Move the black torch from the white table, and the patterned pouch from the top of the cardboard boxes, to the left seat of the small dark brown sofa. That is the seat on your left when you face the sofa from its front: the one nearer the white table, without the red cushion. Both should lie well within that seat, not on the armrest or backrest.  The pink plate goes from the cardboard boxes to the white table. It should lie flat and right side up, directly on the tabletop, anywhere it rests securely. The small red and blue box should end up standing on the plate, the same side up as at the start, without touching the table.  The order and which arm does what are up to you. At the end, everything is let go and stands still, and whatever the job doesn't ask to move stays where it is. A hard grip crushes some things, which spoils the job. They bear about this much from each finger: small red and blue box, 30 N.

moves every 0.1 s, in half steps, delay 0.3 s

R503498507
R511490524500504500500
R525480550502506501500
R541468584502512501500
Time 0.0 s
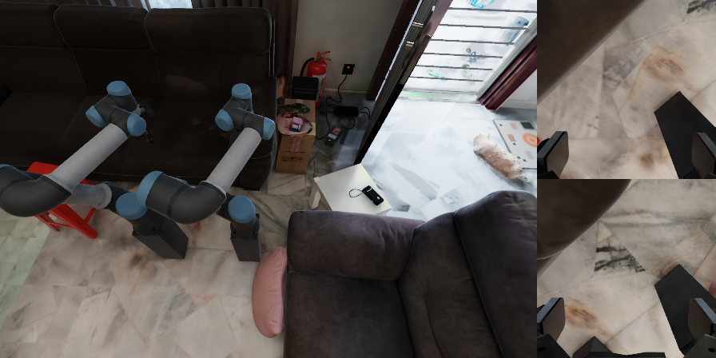C558 R476739453501600499571499430085 L351741456500600496571497430085

R557458621504516501500
R578454658504520501500
R596454694504526501500
R613464726506528502500
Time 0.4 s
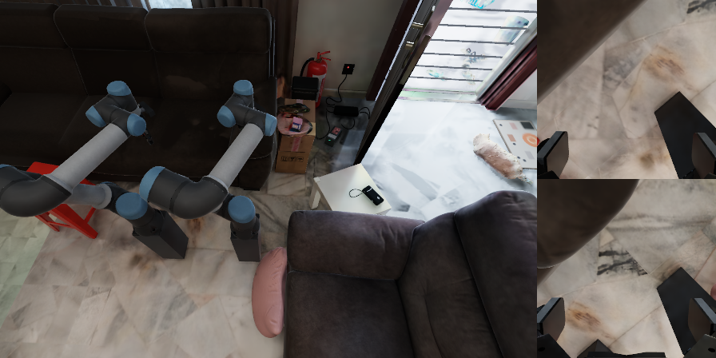C558 R478737458501600500570499428085 L351741456500600496571497430085

R592476682504524501500
R602490703506526502500
R615508723505528503500
R593512680505522503500
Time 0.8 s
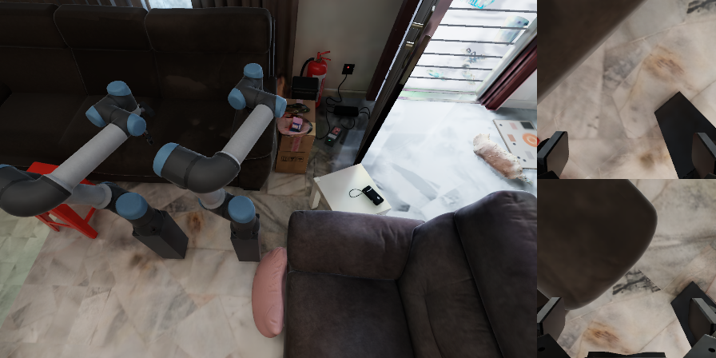C558 R489731480501600502563501422085 L351741456500600496571497430085

R609532707505526503500
R622556727505530503500
R599552684503524502500
R614578706505528503500
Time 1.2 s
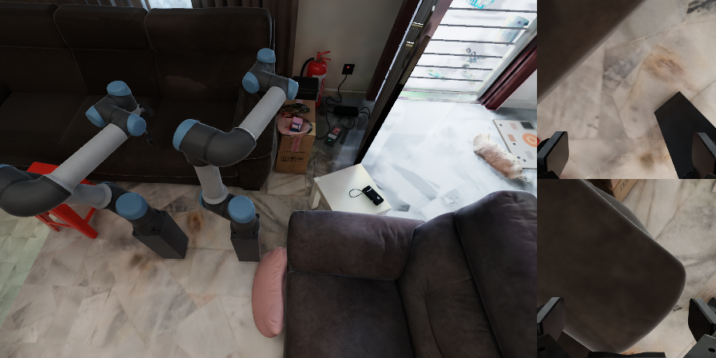C558 R501730504500600504554503416085 L351741456500600496571497430085

R621606717505530503500
R597592673505524503500
R607618687505528503500
R611642689505528503500
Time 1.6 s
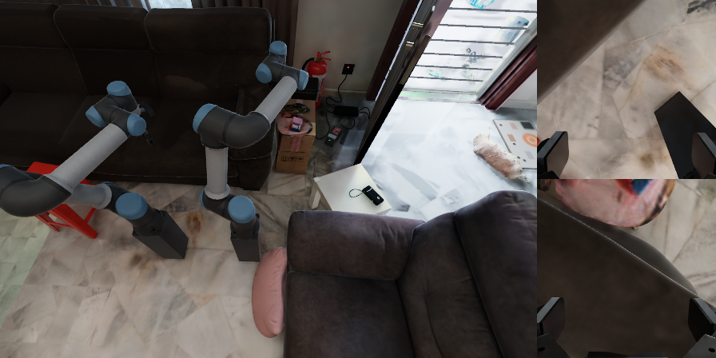C558 R514736528500600506545506411085 L351741456500600496571497430085

R586620649505524503500
R590642654505524503500
R589660649505526503500
R591680650505528503500
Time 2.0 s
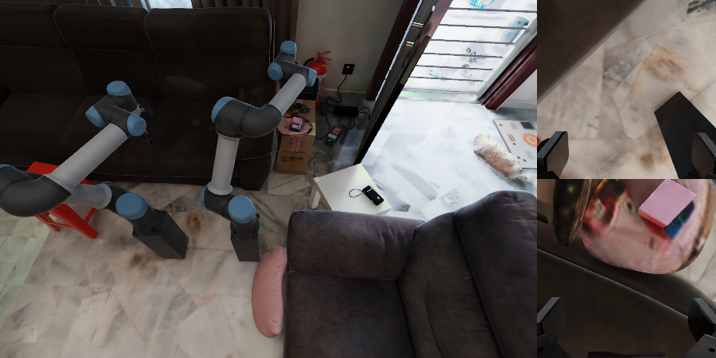C558 R527749551499600509534508406085 L351741456500600496571497430085

R587690641505528503500
R579688623504526505500
R566672600504522505500
R551646576502518504500
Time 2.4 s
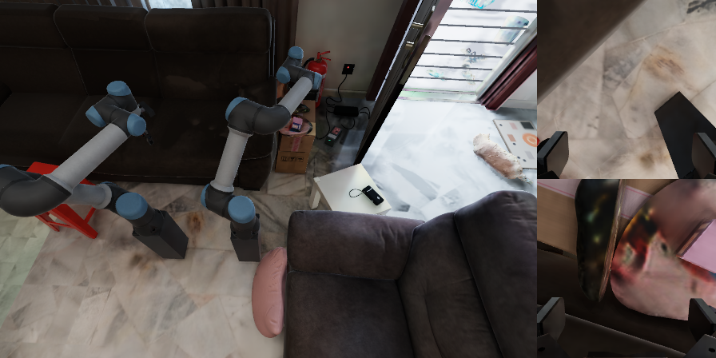C558 R538767569499599511524511404085 L351741456500600496571497430085

R535610552502514504500
R523574531501508503500
R512546518
R506526509
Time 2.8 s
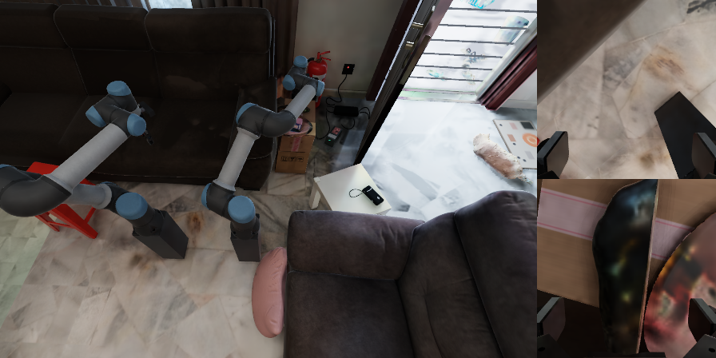C558 R546786583499599513515513402085 L351741456500600496571497430085

R503516502
R502512501
R501510498
R501508498
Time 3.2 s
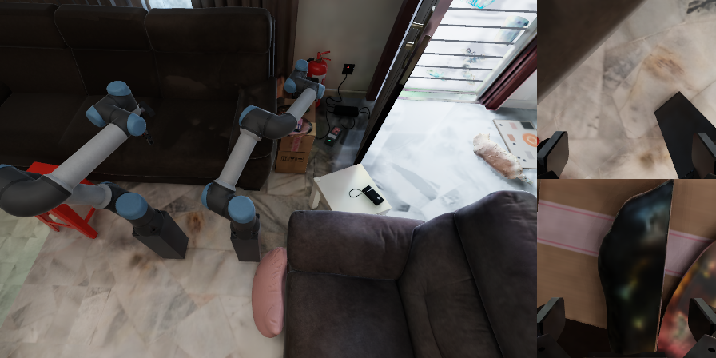C558 R548793586499599514513514402085 L351741456500600496571497430085

R499506497
hold
hold
hold
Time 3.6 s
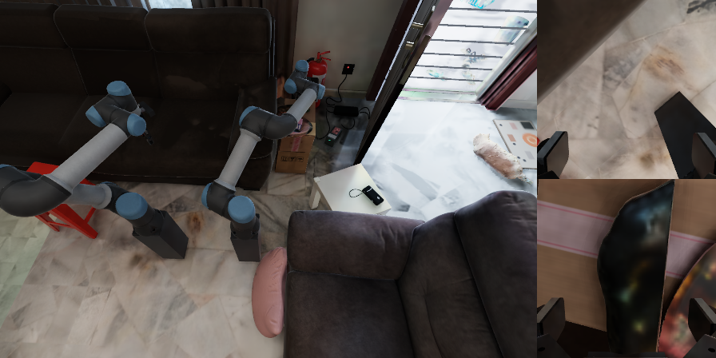C558 R548794586499599513512513402085 L351741456500600496571497430085

hold
hold
hold
hold
R501496503
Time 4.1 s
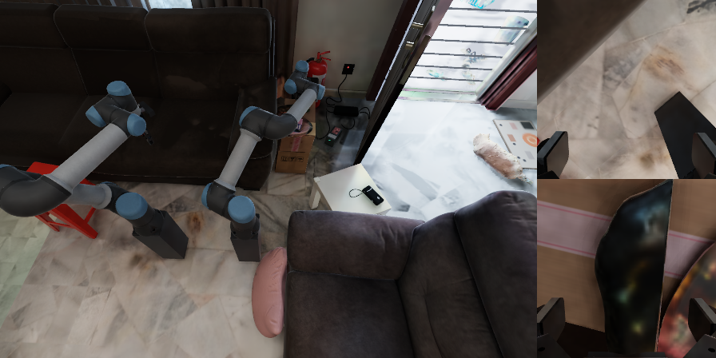C558 R548794586498599513512513402085 L351741456500600496571497430085

R501494503
R501494503
R502496501
R500496500
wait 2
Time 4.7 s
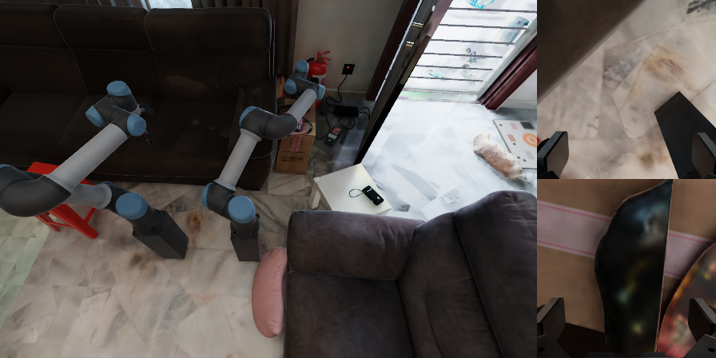C558 R548794586498599513512513402085 L351741456500600496571497430085

R504506498501504498500
R508512498501506498500
R512520496501510498500
R515522495501510498500
R512526496500508500500
R508528498
R506530499
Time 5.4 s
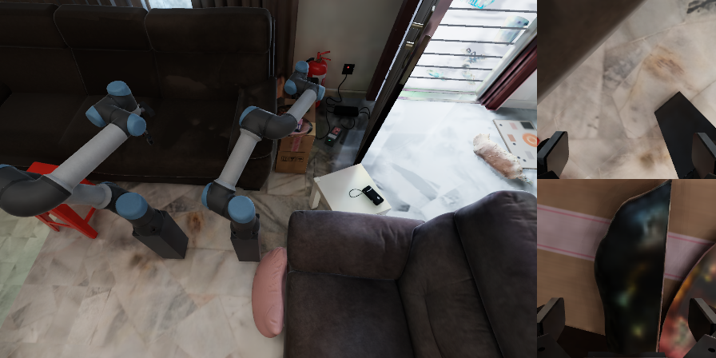C558 R549795586499599514510514401085 L351741456500600496571497430085

R503534499
R502538501
R502538501
R500538500
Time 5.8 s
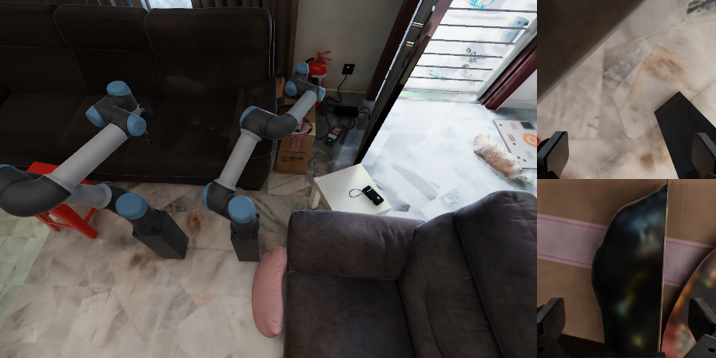C558 R550797586500599514508514401085 L351741456500600496571497430085

R500534500
R500532500
R500530500
R498530499
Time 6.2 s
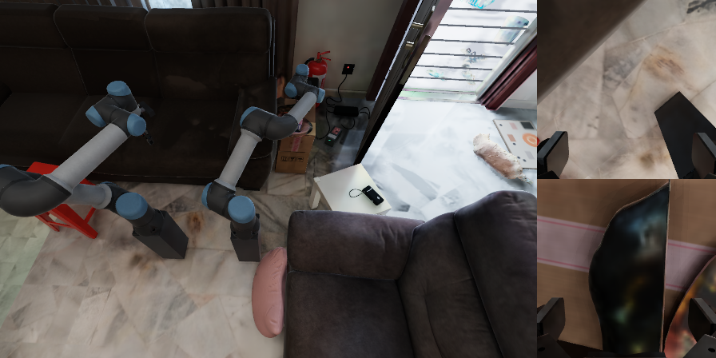C558 R550799586500599514508514401085 L351741456500600496571497430085

R498530499
R498528499
R498528499
R498526499
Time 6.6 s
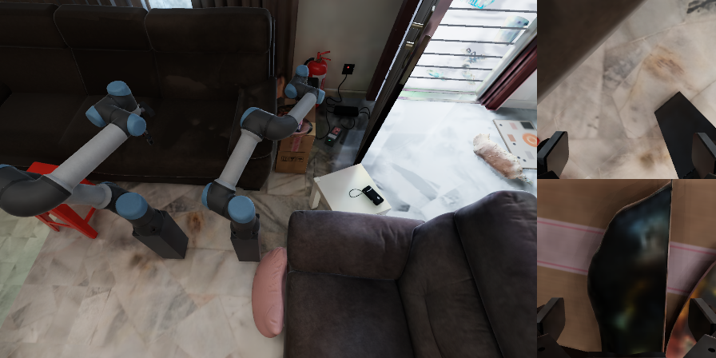C558 R550801586500599514507514401085 L351741456500600496571497430085

R498526499
R498524499
R498524499
R498522499
